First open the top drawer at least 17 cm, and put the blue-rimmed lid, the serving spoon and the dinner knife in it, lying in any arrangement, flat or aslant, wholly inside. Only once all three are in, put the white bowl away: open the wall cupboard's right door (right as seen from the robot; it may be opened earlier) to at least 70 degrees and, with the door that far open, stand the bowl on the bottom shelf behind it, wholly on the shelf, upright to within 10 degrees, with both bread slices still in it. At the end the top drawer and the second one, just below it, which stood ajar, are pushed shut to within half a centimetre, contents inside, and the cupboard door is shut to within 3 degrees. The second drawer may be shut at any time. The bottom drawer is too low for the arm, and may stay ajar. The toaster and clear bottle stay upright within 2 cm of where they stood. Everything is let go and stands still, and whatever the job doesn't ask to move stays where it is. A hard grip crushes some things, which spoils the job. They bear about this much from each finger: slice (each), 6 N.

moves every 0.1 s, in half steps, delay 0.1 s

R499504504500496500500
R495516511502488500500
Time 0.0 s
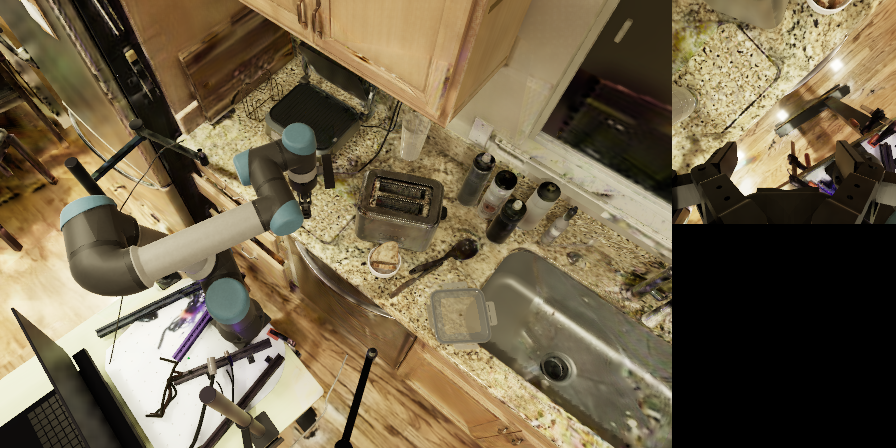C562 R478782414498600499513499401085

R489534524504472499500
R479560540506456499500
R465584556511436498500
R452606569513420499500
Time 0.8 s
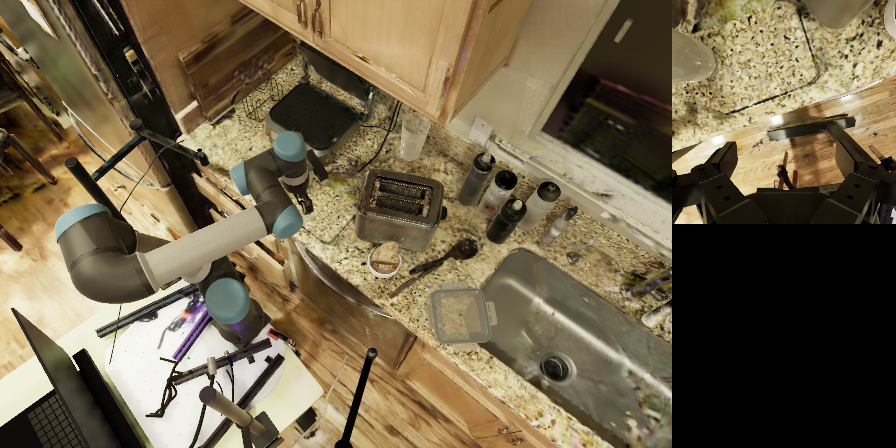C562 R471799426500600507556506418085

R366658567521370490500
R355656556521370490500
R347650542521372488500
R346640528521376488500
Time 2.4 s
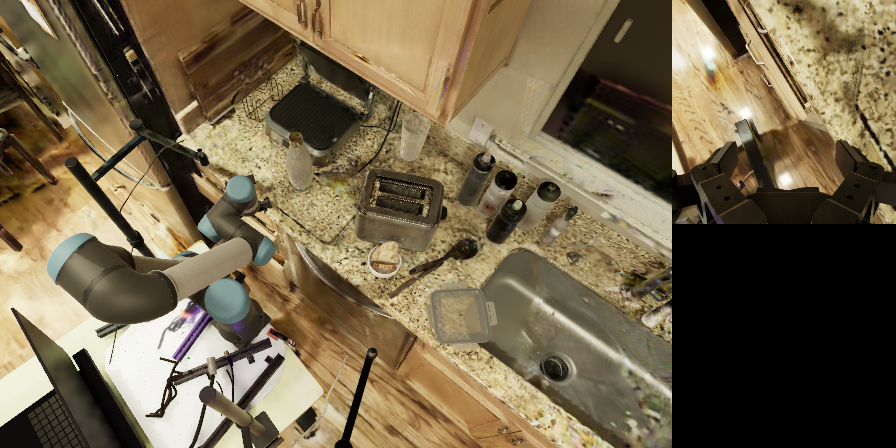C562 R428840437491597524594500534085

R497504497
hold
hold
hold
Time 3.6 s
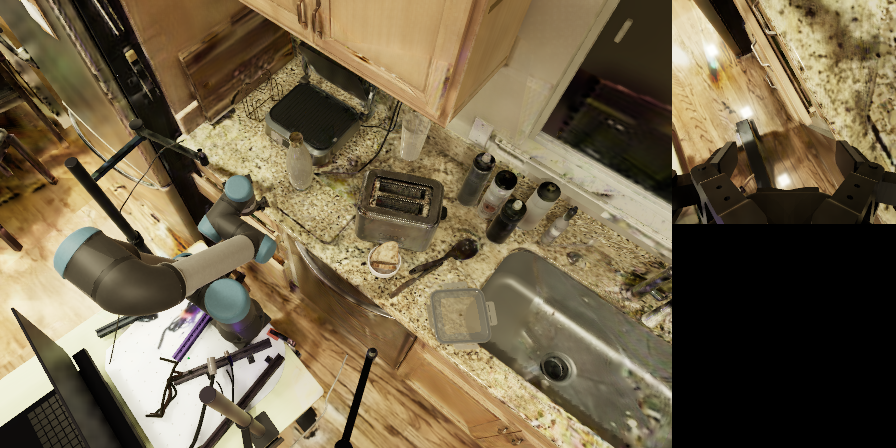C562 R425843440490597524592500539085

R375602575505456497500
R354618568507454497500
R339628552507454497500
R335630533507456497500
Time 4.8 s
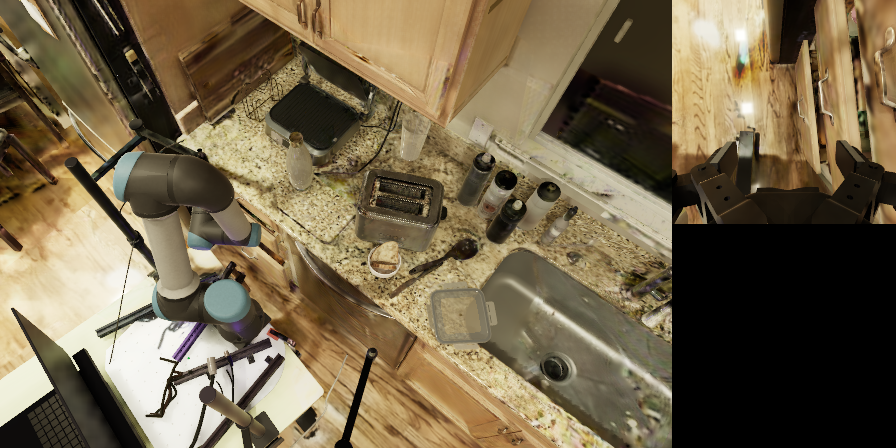C562 R386875450482596523570496572085

R499500504
R499500504
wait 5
R504506511501498494500
R512522539507496479500
R518544576517494461500
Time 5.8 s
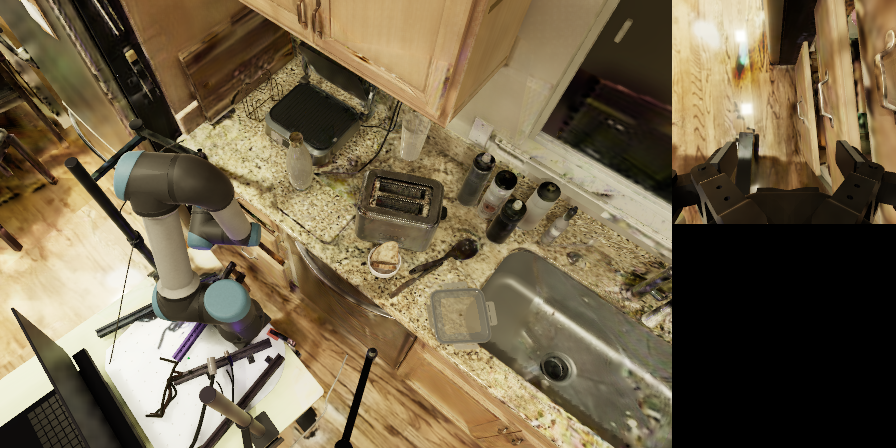C562 R386875451482596523569495572085

R521564611527494444500
R517574629535494436500
R507574626537496436500
R500560602532498448500
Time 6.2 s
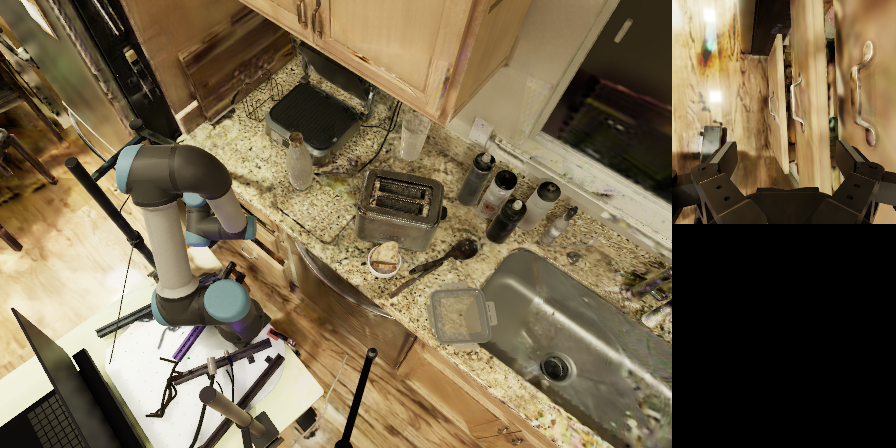C562 R388882463501595532565475572085

R497540569524500464500
R495524540515500479500
R498512520508500490500
R498506508503500495500
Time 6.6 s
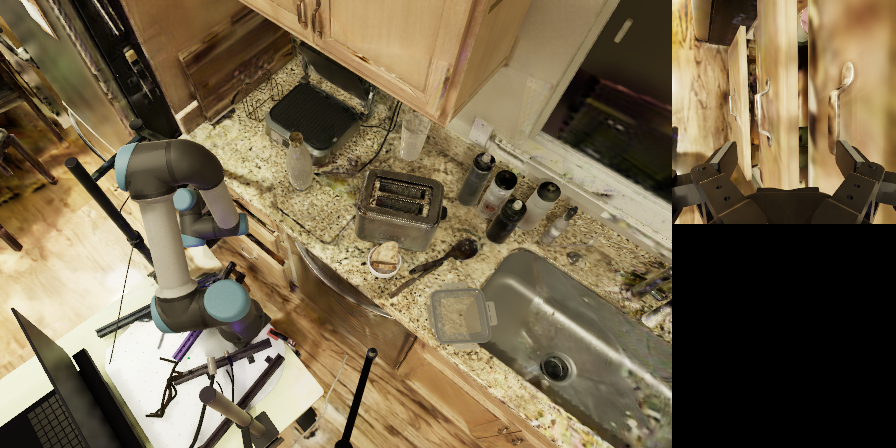C562 R388887472516589542558457569085

R500504502
hold
hold
hold
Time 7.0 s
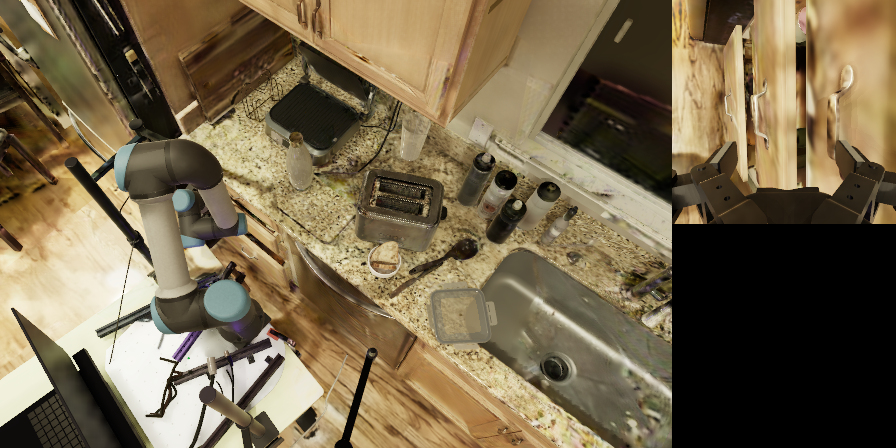C562 R388888473518588543557455568085

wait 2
R503506507503502495500
R505512513505504489500
R506518520505504485500
R506518520506504483500
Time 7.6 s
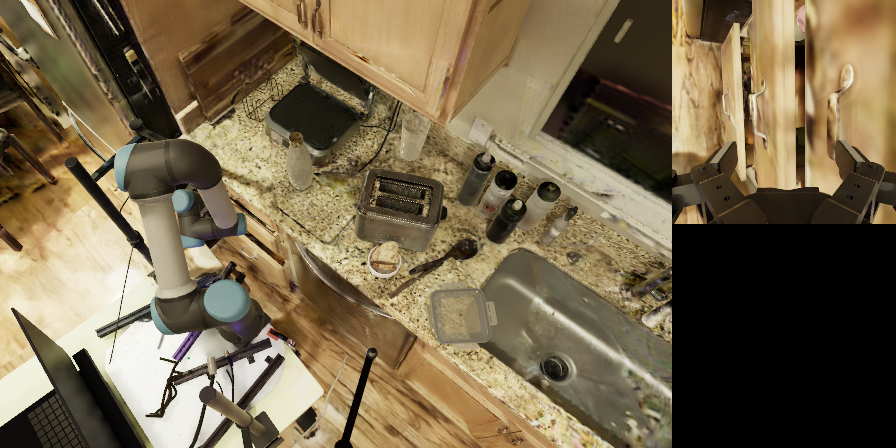C562 R388889474520588544557453568085

R508518520505504485500
R508516520505504485500
R507512516505504489500
R509510514502504490500
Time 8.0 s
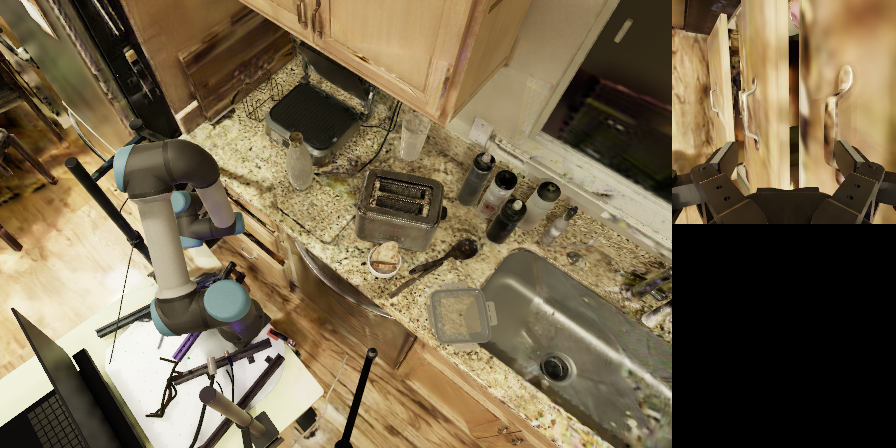C562 R389891476527585545555448566085

R509508514500504492500
R508508512499504494500
R508508512499504494500
R508508510499504494500
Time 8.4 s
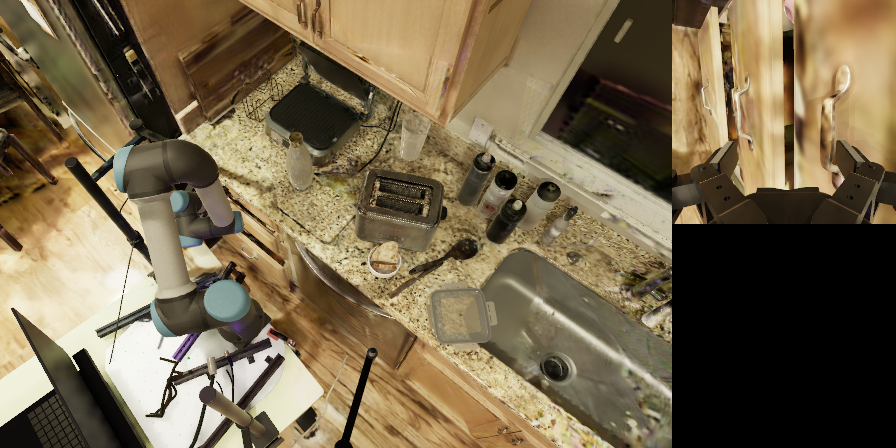C562 R390892478531584545554446564085

R508508510500504492500
R508508510499504494500
R508508510499504494500
R506508510499504494500
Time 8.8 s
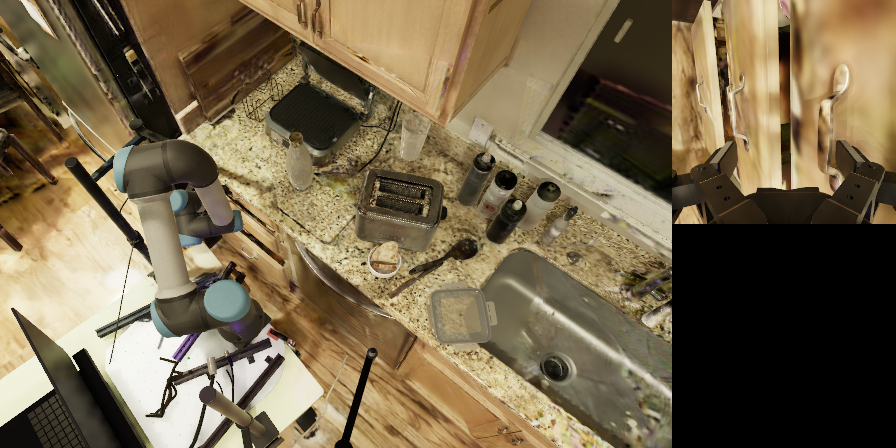C562 R391893479534583545553444563085

R507506508499502496500
R505506507
R503506507
R503508505498500500500
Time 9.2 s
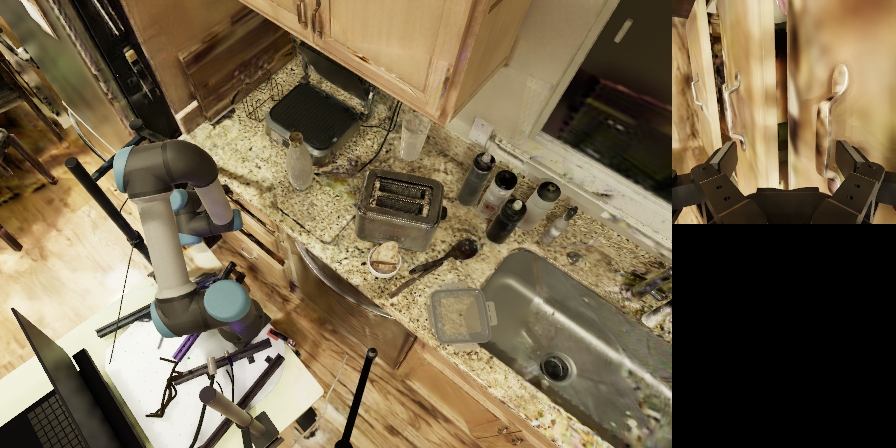C562 R392893480536582544553443563085

R501506504
R501506504
R501508504496500501500
R501508504
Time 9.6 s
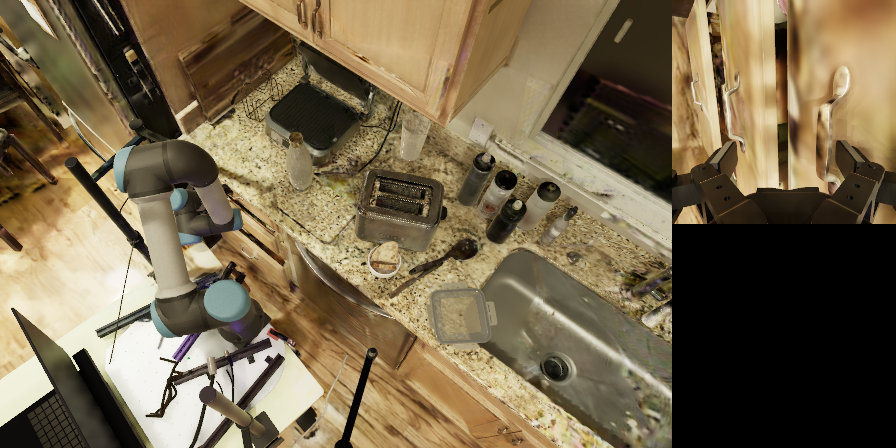C562 R391894481536582544553443563085

R501508504
R503508505
R503508505
R503508505498502502500
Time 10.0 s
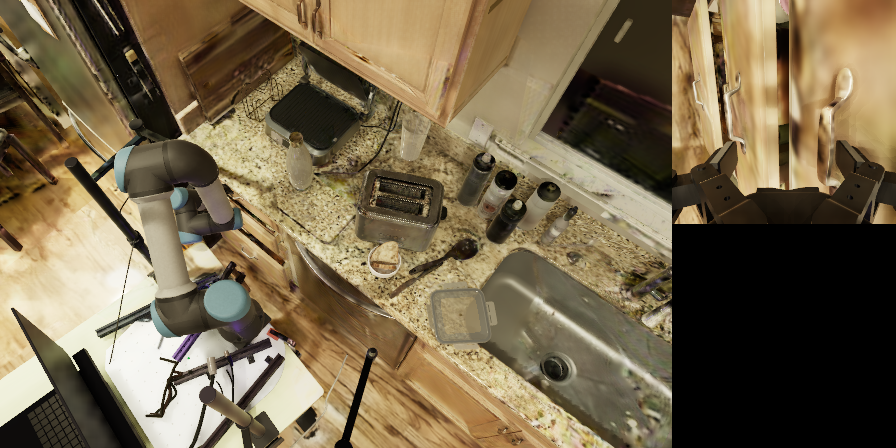C562 R391895481536583543553444564085

R501506504
R502506502
R502504502
hold
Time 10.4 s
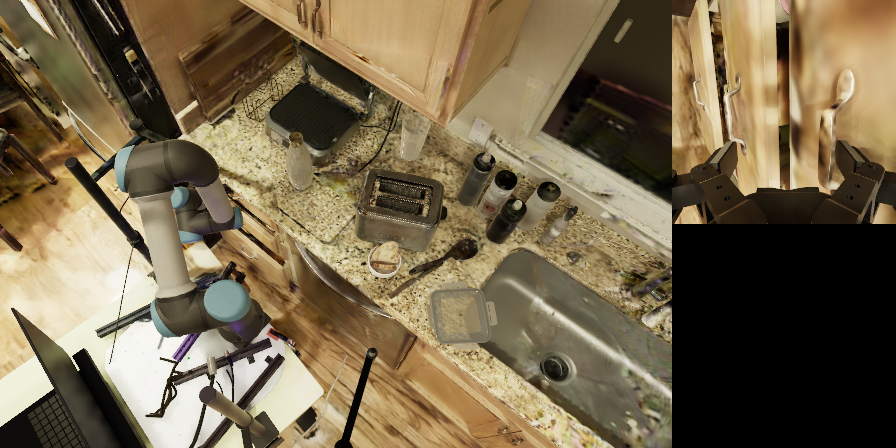C562 R391895482536583542554445564085

hold
hold
hold
hold
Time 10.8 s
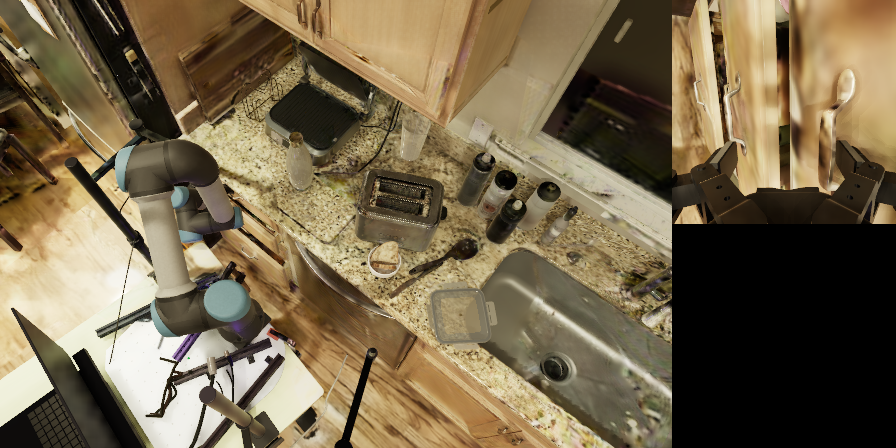C562 R392896482535584542554445564085

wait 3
R497500495
R493502492
R485502482499498504500
R477500472498496508500
R473500465499494512500
R467496462499492514500
R466496460499492516500
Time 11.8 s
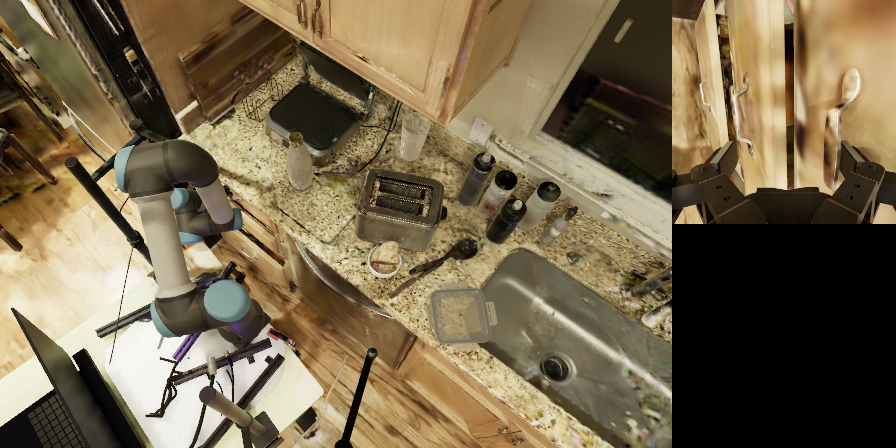C562 R390896480533585542555447565085

R466496460499492516500
R466496458499492516500
R466496458500492516500
R466496458501492515500
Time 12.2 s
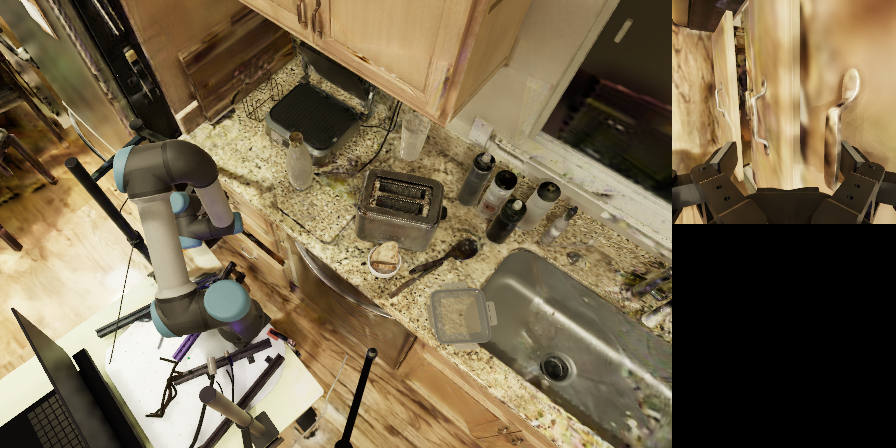C562 R386896475526587542556451566085

R464494457501492515500
R464494457501494515500
R464494457499494514500
R471494463499494512500
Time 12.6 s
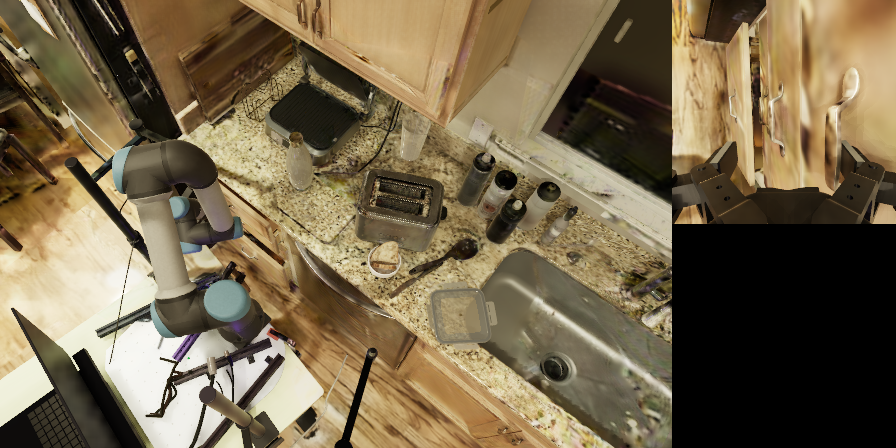C562 R382896471519588543557454568085

R471494463499494512500
R471492463501494513500
R476494470500496510500
R480494477500496508500
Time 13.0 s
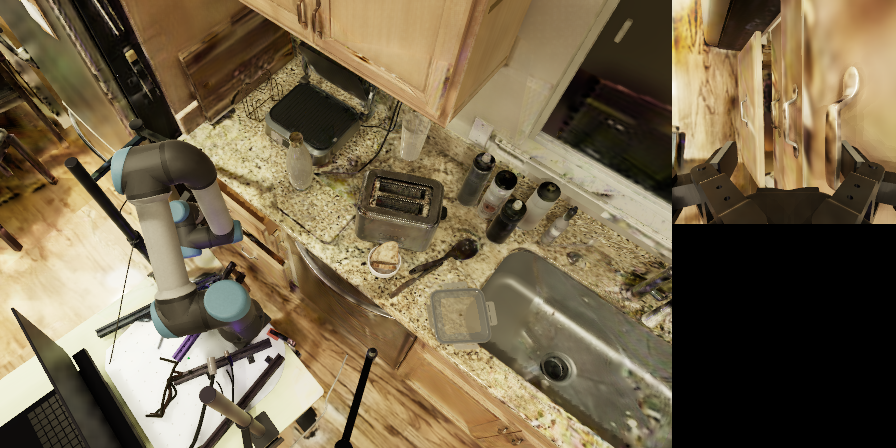C562 R379896466514589543558457569085

R487494487
R492494492
R495494495
R493484492501498504500
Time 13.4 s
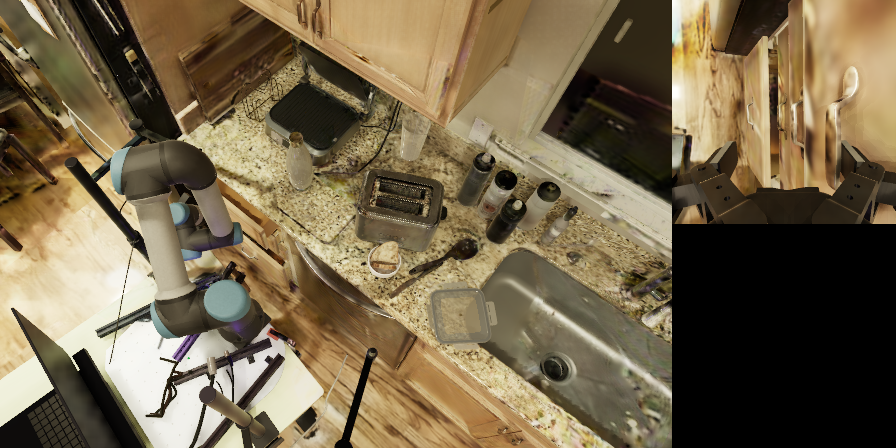C562 R378895465511589543559459570085

R494472490502496509500
R492464488503496513500
R493458486503494515500
R495456487502494517500
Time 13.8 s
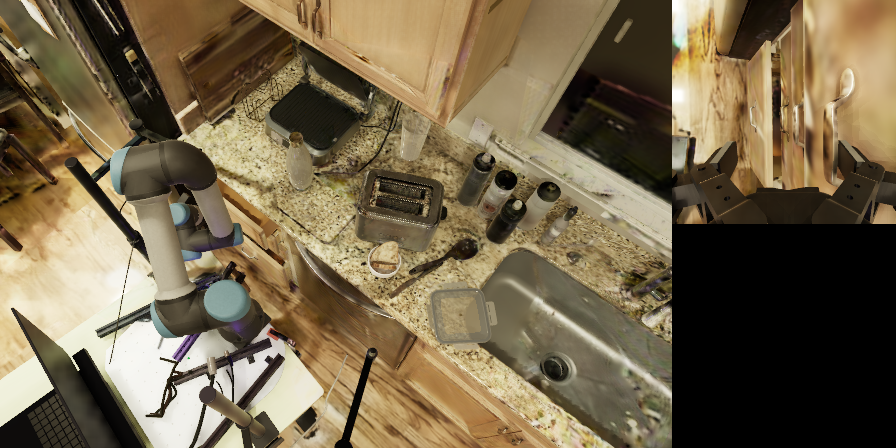C562 R377893463508590544559461571085

R495454487504494517500
R503454488503496515479
R508454490501496513479
R516454491502498511479
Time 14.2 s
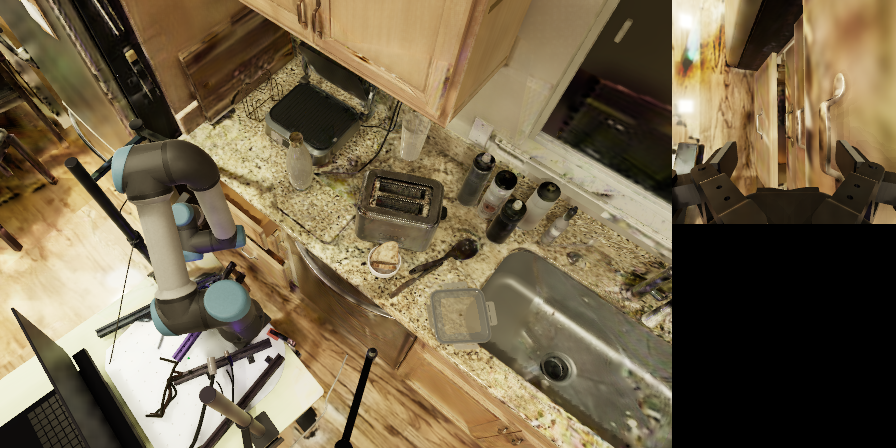C562 R376888461500589545560464572085

R520454492500498510490
R523454491500498510488
R525454491500498510500
R523458491498498508500
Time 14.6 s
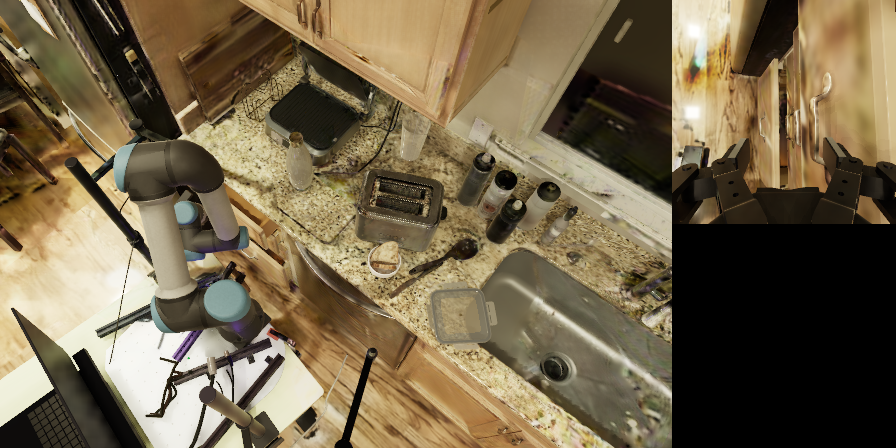C562 R378883460495589545561467572064

R525458491498498508486
R525458491498498508486
R525458491498498508486
R525456491498500508490
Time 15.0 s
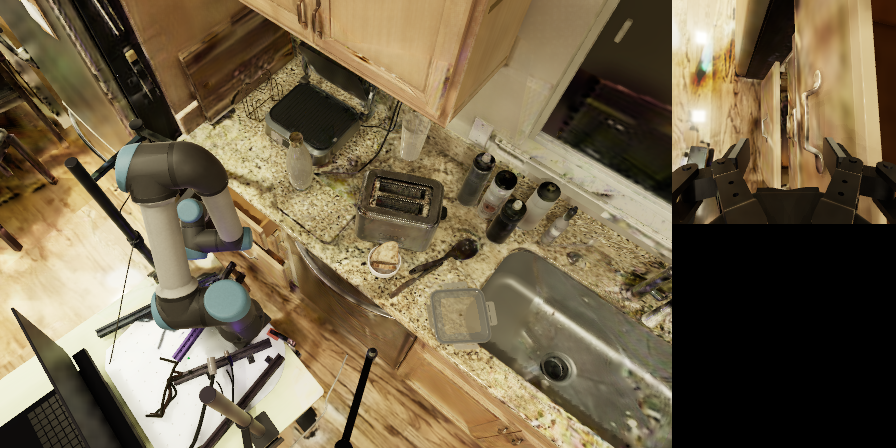C562 R380878459492589544561470573060

R522462493499500506494
R526464492498500502500
R529466490496502499500
R526472492
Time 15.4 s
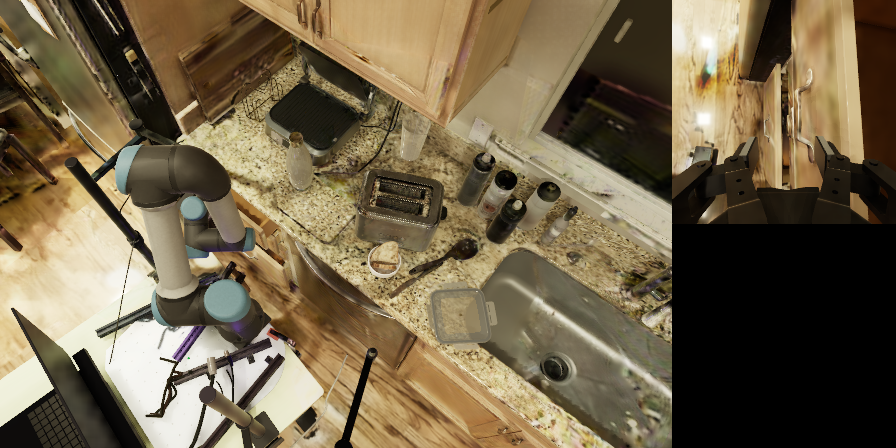C562 R383873457489590543562472574050

R531474490495504495500
R533474491494504490500
R537474490490504488500
R541472489491506486500
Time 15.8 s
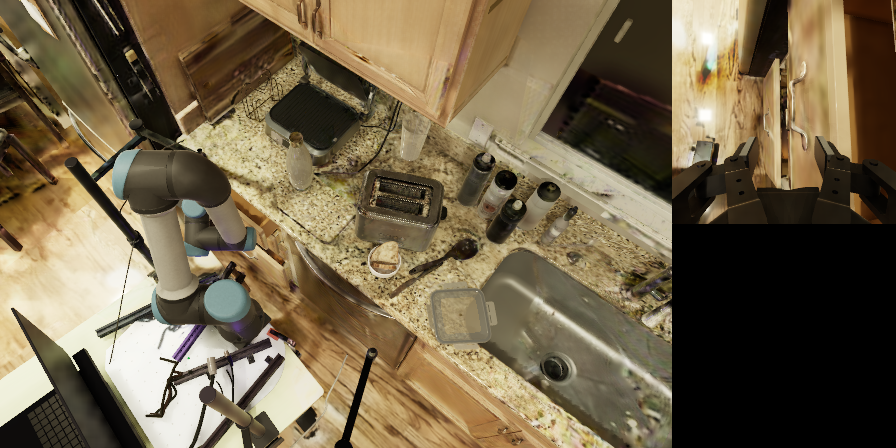C562 R386870456491591541562472574050

R535478489491504486500
R537480490493506486500
R539482490493506484500
R544488493494506482500
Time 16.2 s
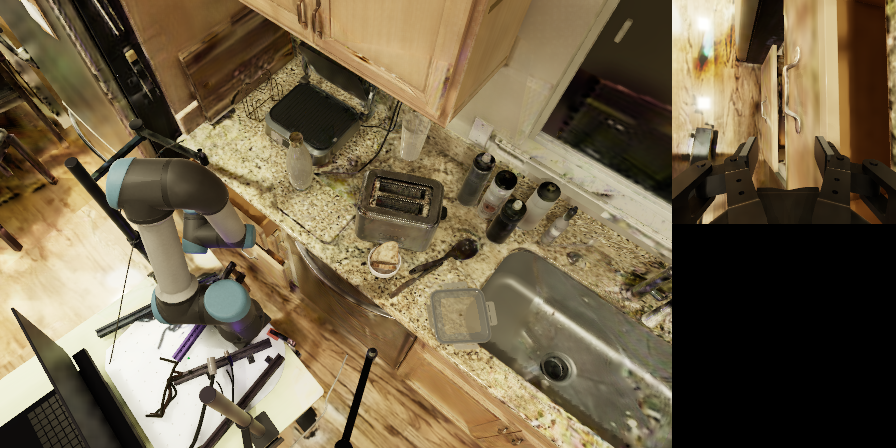C562 R390867454497592538562472574050

R548492494497506479500
R548496496497506479500
R546498498498506479500
R541500499498506481500
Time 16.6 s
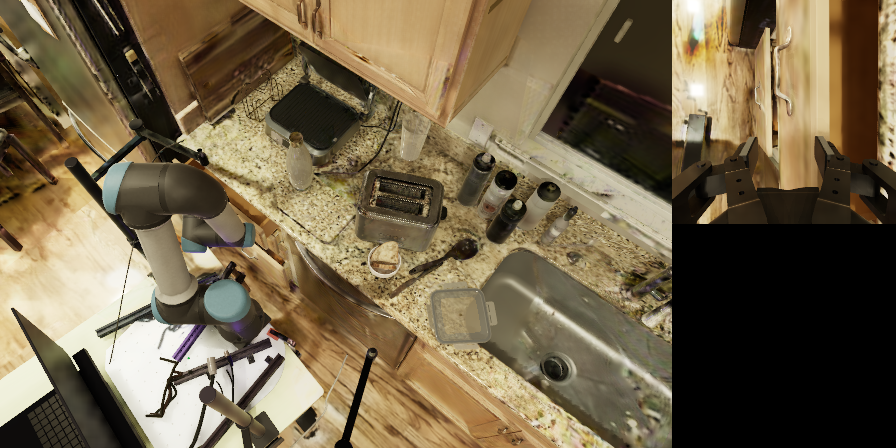C562 R395866453505593536561469573050

R537502500500506482500
R535502500500506484500
R533504501499506485500
R529504500499504485500
